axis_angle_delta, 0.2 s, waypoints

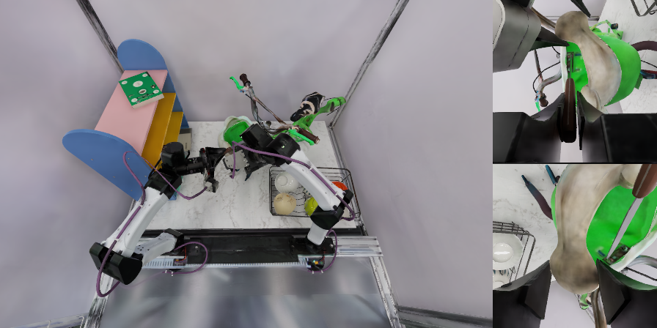R 303 -43 325, 47 33 -82, 73 38 57, 56. L 286 81 352, 32 -93 -19, -14 15 -98, 13. Camera -137 -7 960, 52 0 -85, -1 -100 0

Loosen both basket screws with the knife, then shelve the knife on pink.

right position: 0.0 0.1 0.0; rotation: -0.55 0.73 0.41 0.3; gripper: 1.5
left position: 0.6 0.0 0.2; rotation: -0.52 0.60 0.60 1.1; gripper: 0.0
